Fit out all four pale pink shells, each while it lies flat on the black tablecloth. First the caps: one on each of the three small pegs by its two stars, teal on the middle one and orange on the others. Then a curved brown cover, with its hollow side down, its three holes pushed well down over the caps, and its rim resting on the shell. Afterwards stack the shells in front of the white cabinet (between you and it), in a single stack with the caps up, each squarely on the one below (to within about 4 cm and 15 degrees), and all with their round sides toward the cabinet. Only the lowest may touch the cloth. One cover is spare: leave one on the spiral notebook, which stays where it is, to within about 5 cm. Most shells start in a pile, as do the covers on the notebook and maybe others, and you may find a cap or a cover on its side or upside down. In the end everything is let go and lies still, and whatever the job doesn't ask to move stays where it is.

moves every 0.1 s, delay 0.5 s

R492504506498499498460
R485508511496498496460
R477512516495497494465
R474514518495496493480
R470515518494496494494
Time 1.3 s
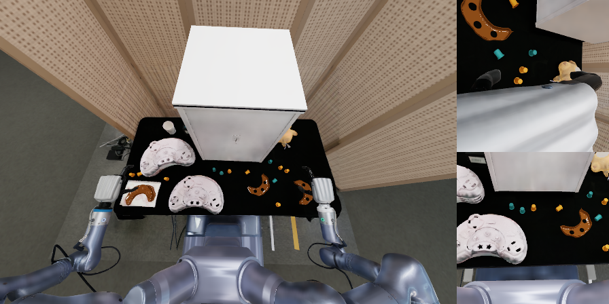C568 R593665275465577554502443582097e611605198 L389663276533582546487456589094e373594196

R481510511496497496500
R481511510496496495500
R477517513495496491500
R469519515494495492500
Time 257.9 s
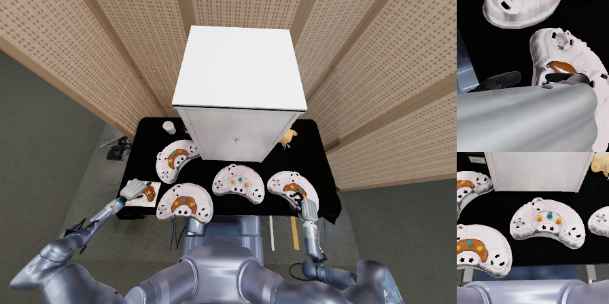C568 R593703251451578538543483589034e607620189 L377714267498600497541504591061e381615211

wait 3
L500500501500500500460
L500500500500500500460
L499500500500500500460
L499500500500500500460
L500500500500500500460
L500494500
L500488500
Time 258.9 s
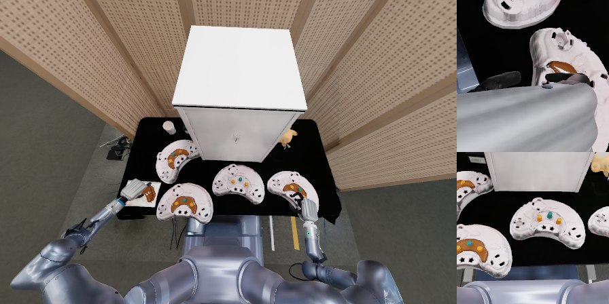C568 R593703251451578538543483589034e607620189 L377714267498600497541504591049e381615211

L499487503
L500491504
L512492510501501500490
L523492516503503499490
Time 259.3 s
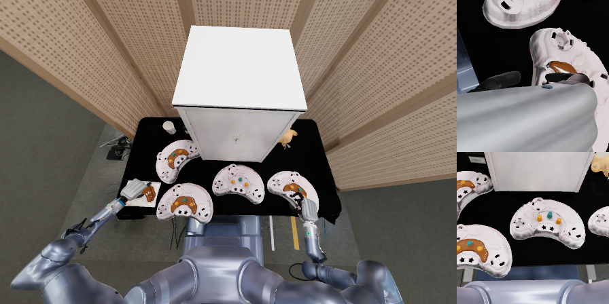C568 R593703251451578538543483589034e607620189 L378714267498600497541504591049e381615211

L531494517503503498490
L531497515502502498490
L533497514501502498490
L520497510
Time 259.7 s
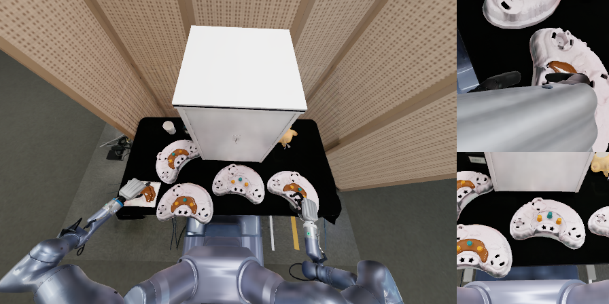C568 R593703251451578538543483589034e607620189 L379710267498600497541504591049e380610213

L521498509501501499490
L527498510
L536497511501501498490
L521498508
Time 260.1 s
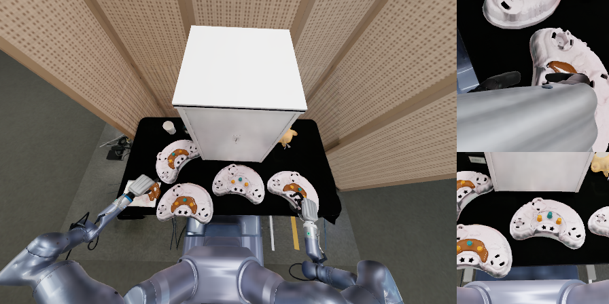C568 R593703251451578538543483589034e607620189 L391709273500600500545500589049e381607217

L521499506501500499490
L530499507
L538498508500501498490
L523499506
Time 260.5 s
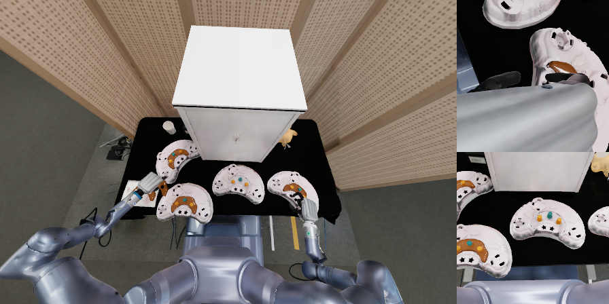C568 R593703251451578538543483589034e607620189 L403708276501600501547499588049e382605220

L523499505500501499490
L530499506
L539498506501501498490
L524499504
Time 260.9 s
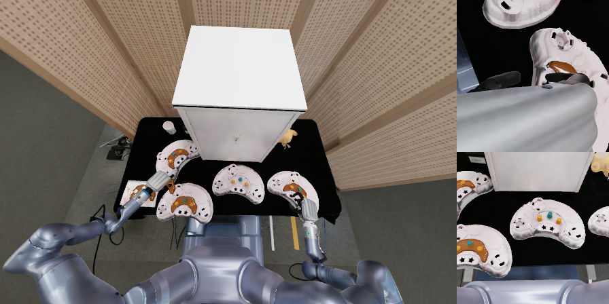C568 R593703251451578538543483589035e607620189 L414708279502600502548497588049e384605223

L523499504
L529499505
L539498504499501498490
L525499503
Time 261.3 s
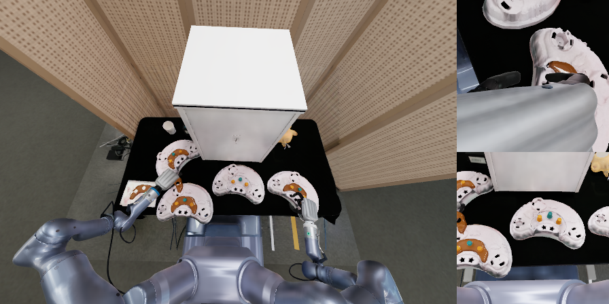C568 R593703251451578538543483589035e607620189 L425707281502600503549496587049e386606226

L524498504
L530499504
L540498503500501498490
L525499502
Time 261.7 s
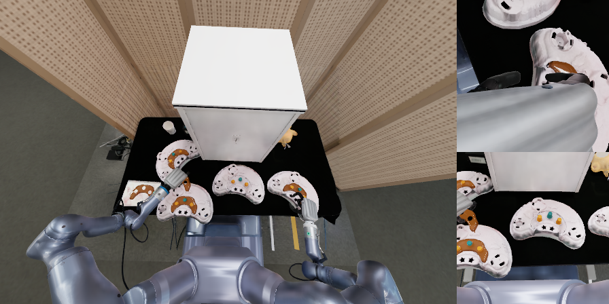C568 R593703251451578538543483589035e607620189 L437707283503600503550496587049e389608228

L524498502
L530498503
L540496502
L525498502
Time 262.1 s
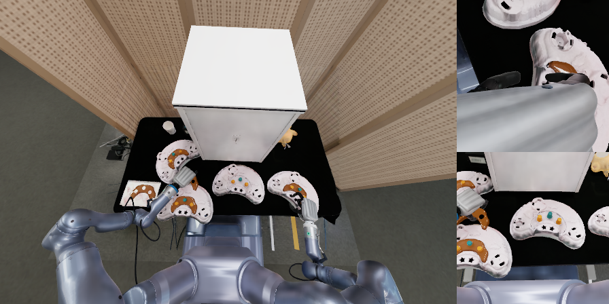C568 R593703251451578538543483589035e607620189 L448706284503600503550496586049e393610232

L524498502
L530498503
L539496502499501498490
L525498501
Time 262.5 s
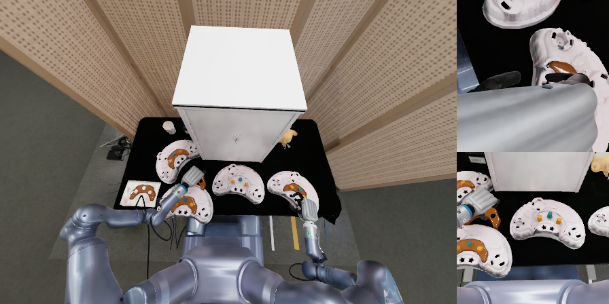C568 R593703251451578538543483589035e607620189 L460706285503600503551495586049e398613235

L524498501
L530498502
L539496501
L524498501
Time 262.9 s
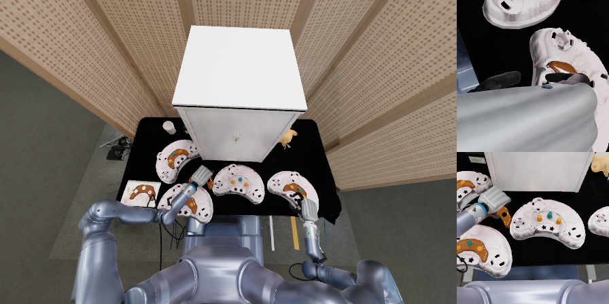C568 R593703251451578538543483589035e607620189 L472705285504600503551495586049e405616239

L524498500499500500490
L529498502
L538497500499500500490
L524499500
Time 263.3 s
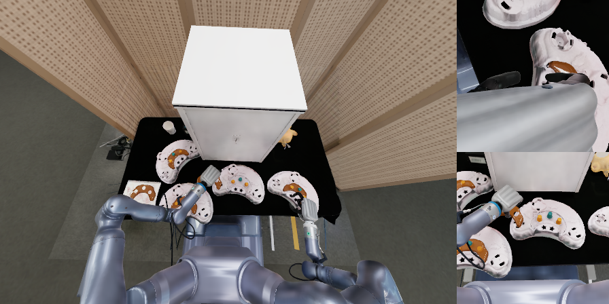C568 R593703251451578538543483589035e607620189 L484704285505600502552496585049e413618242

L524498500
L530498500500500502490
L539497497
L525498498
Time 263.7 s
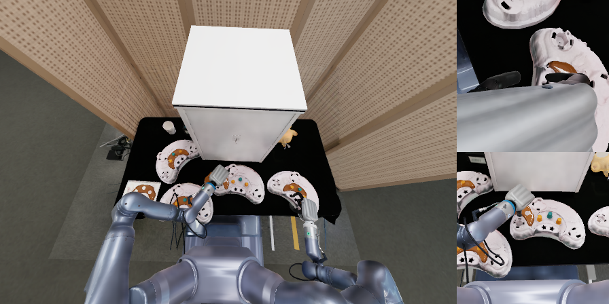C568 R593703251451578538543483589035e607620189 L495704285504600501552497585049e423619245

L522499498499500501490
L525500499
L529499496498500501490
L523500496e526493499
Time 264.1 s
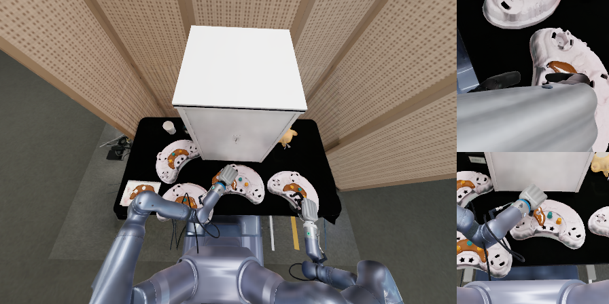C568 R593703251451578538543483589035e607620189 L507703285502600501552498585049e434620246

L517499497e521492500
L513501497500501502490
L510502498
L510502497499501501490
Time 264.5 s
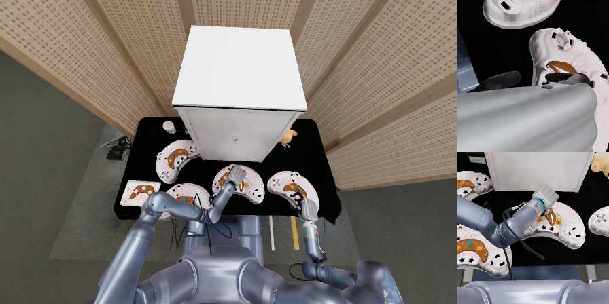C568 R593703251451578538543483589035e607620189 L517703284500600500552500585049e444620246

L508502497
L507501498
L504504499e512494499
L502506500e512494499
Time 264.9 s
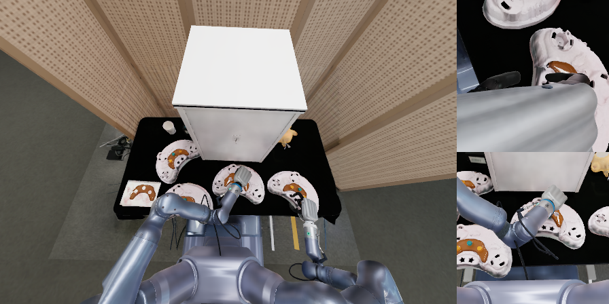C568 R593703251451578538543483589035e607620189 L524703282499600498553502585049e452619245

L500505501500501502490
L501502501
hold
hold
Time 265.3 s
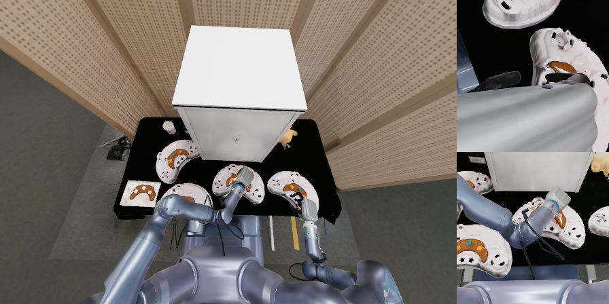C568 R593703251451578538543483589035e607620189 L527704281498600497553503585049e455619244

hold
hold
L502501499500499499490
L503502498500498499490
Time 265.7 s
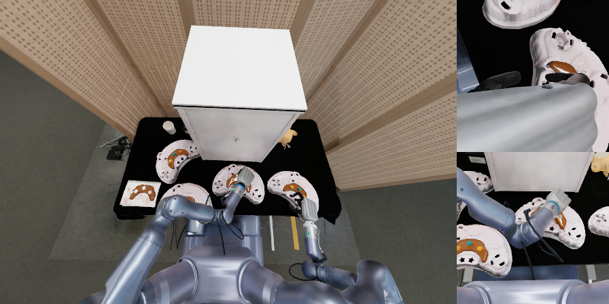C568 R593703251451578538543483589035e607620189 L527706281497600497553504584049e458617244

L502504499
L500506500
L500507500e507499497
L499506500e508497498
L500505501
L500506500
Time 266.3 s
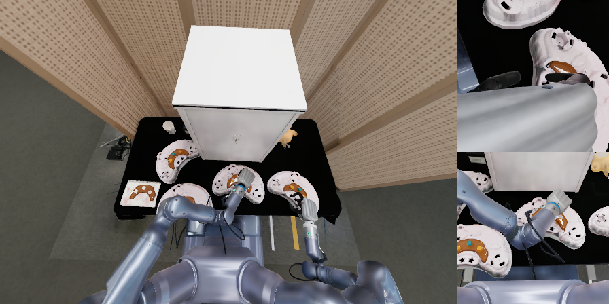C568 R593703251451578538543483589035e607620189 L528706281498600497552504585049e459618243

L500504499
hold
hold
hold
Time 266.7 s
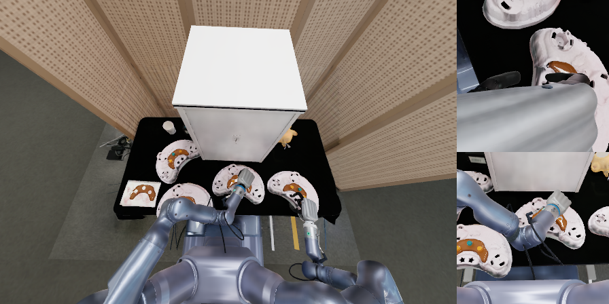C568 R593703251451578538543483589035e607620189 L528709281498600497552504585049e461618242

L499500501500500500515
L499500501500500500515
L500493500500500500511
L500485500500500500505
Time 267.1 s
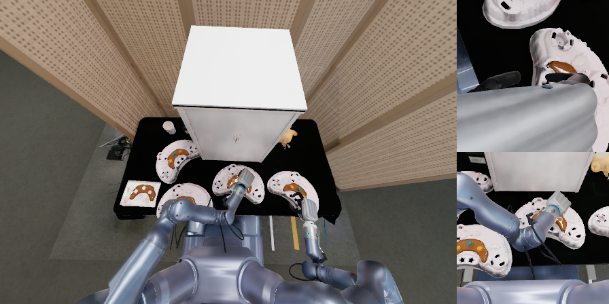C568 R593703251451578538543483589035e607620189 L528710281498600497552504585049e461619241

L495488495
L491495489e502492503
L492501489e504494501
L496504497
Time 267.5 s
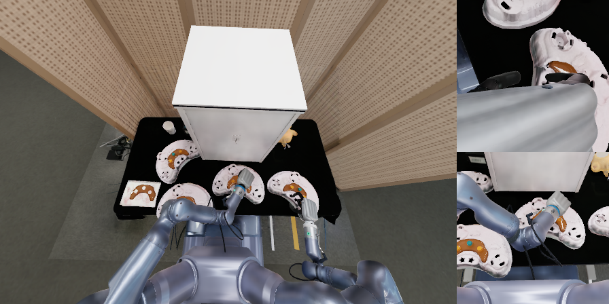C568 R593703251451578538543483589035e607620189 L528710280498600497552504585051e461619242

L499507500
L500509498
L500507497
L499504495
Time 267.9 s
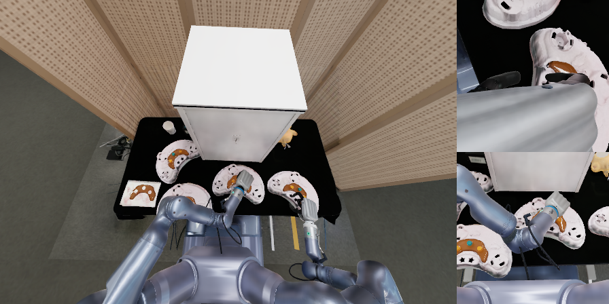C568 R593703251451578538543483589035e607620189 L526707277498600496552504585052e461616243

L498503492
L498502494e507497498
L499502495e508497498
L499502495
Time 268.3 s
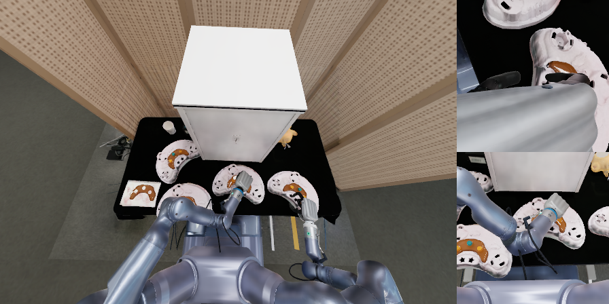C568 R593703251451578538543483589035e607620189 L525709277498600497552504585052e462617242

L500502496
L500502497
L500502497
L500502497
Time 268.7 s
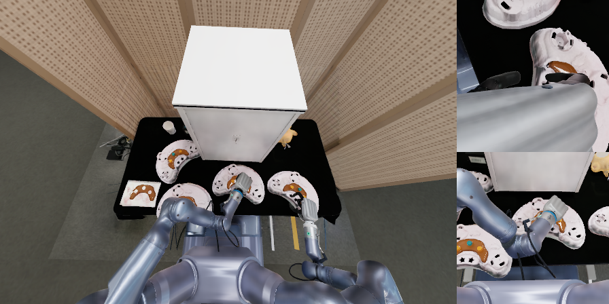C568 R593703251451578538543483589035e607620189 L525710275498600497552504585052e462617242

L500502497
L500502497
L500502497
L500501497
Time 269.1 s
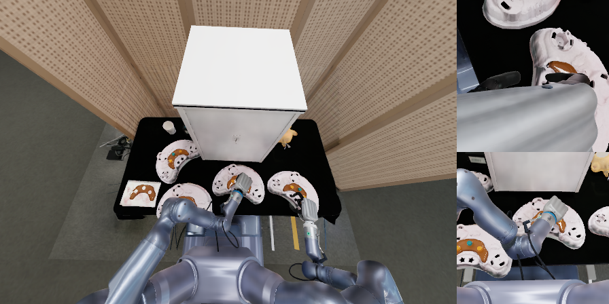C568 R593703251451578538543483589035e607620189 L524710275498600497552503585053e463616242

L500501497
L500501497
L500501498
L500501498
L500501498
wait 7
L500493499500500500513
L500485499500500500513
L500484504500500499507
L498484513501499497500
L485483516498500492500
L474482518495501488500
L464484519496499490500
L463488512496499491500e451489510
L464491507496499492500
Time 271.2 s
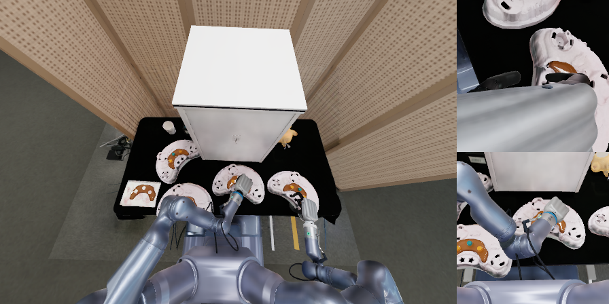C568 R593703251451578538543483589035e607620189 L524707272498600494553506585062e461613244

L463492507498498494500
L463493503499498494500
L463494501499498494500
L463495500500497495500
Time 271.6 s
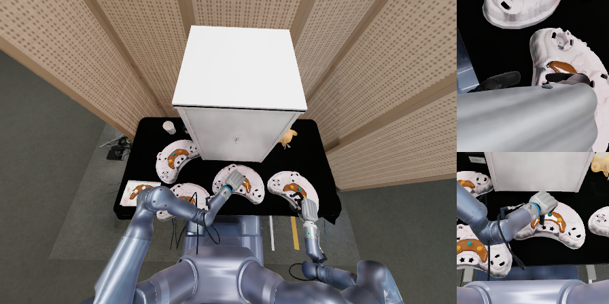C568 R593703251451578538543483589035e607620189 L514702274513598484554506584062e445608250

L463496498500497495500
L464497497500497495500
L463498496501497496500
L464498493502497497500
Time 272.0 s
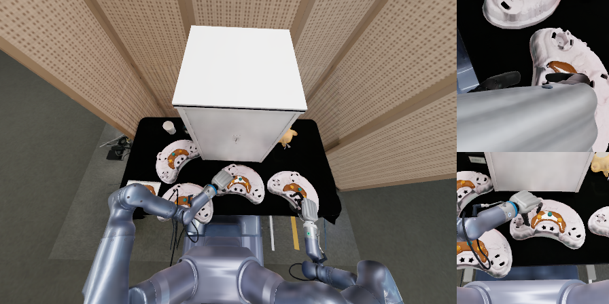C568 R593703251451578538543483589035e607620189 L500701273523595477554507584062e427607250

L464498494502497497500
L465498492502497496500
L465499491503497497500
L465499490503496498500
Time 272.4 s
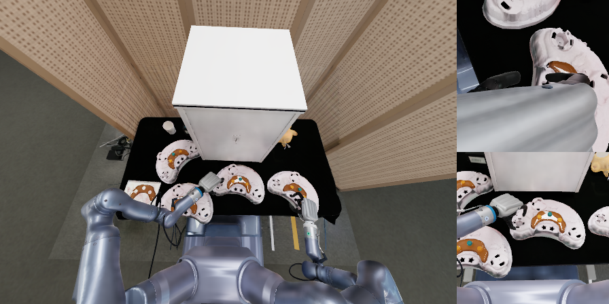C568 R593703251451578538543483589035e607620189 L486700269531591474551507586062e412607246

L466499490504496498500
L466500488504496497500
L466501487504496497500
L467502485505496498500
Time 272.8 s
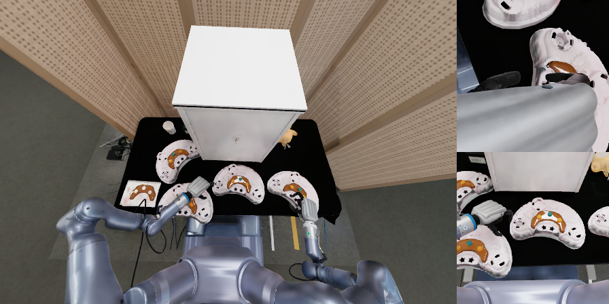C568 R593703251451578538543483589035e607620189 L473701262537589475548505588062e400608239

L468502483505496498500
L470502482505496498500
L472502480506496498500
L475503480506496497500
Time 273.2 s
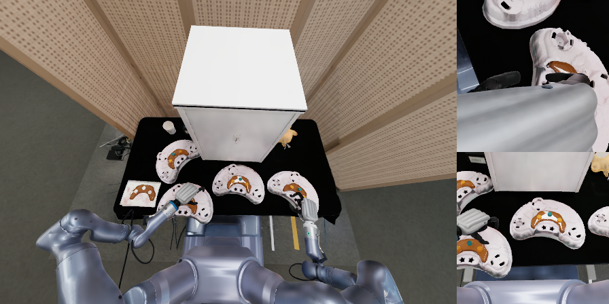C568 R593703251451578538543483589035e607620189 L460702256543588478543501590063e391610230

L479503482506497498500
L484501487505498499500
L488501489504498498500
L490502491505498499500
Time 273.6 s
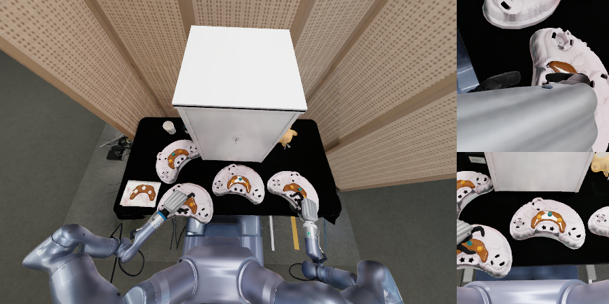C568 R593703251451578538543483589035e607620189 L448704247547587485538496592063e385614220

L492502492505499499500
L494501494504499499500
L494500495503499500500
L495500495503499499500
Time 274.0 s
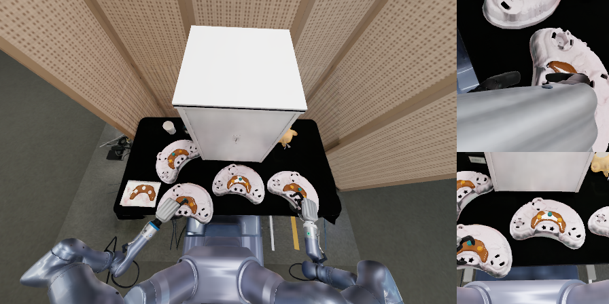C568 R593703251451578538543483589035e607620189 L441706240550586491533490594063e383620210

L495499497503500499500
L497501499
L497503500
L498502500e500503492
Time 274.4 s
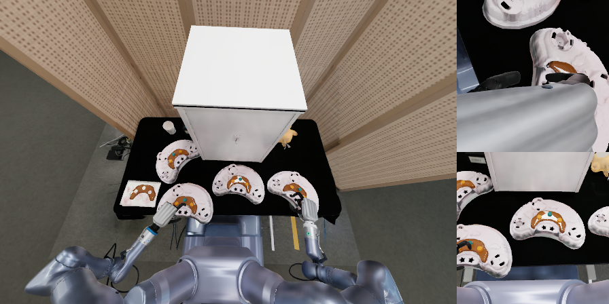C568 R593703251451578538543483589035e607620189 L438707236551586496531486594063e383624204

L498499501
L497498502
L496498502
L497498502
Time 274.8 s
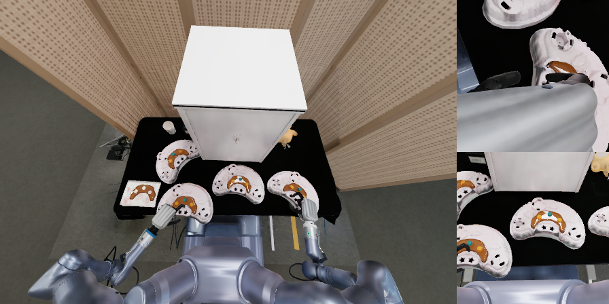C568 R593703251451578538543483589035e607620189 L437709235552585497530485594063e384626202

L497498502
L498498502
L498499501
hold
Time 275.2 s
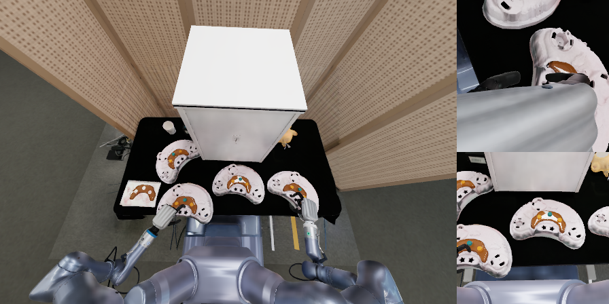C568 R593703251451578538543483589035e607620189 L437710235553585497530484594063e384627201

hold
hold
hold
L501502500501499500514
L501504501501499500514
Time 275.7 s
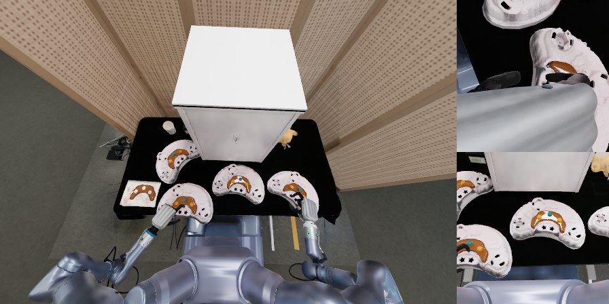C568 R593703251451578538543483589035e607620189 L436709235552585498531483594063e384626200

L501506500500500500508
L500507501
L501507500
L501507499
L501508499
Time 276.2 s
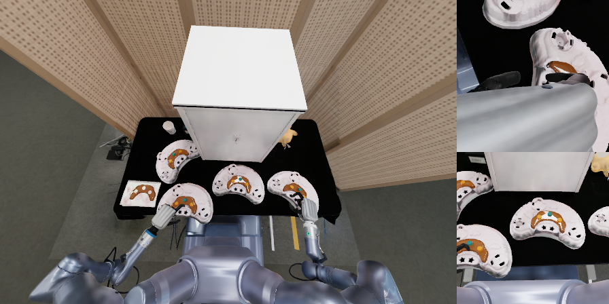C568 R593703251451578538543483589035e607620189 L436710235552585499530483594071e384627200

L501507500
L501504500
L500502499
L500502499
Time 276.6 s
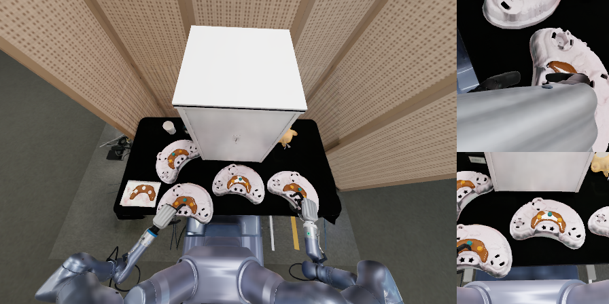C568 R593703251451578538543483589035e607620189 L436712235552585499530482594074e385629199

hold
hold
hold
hold
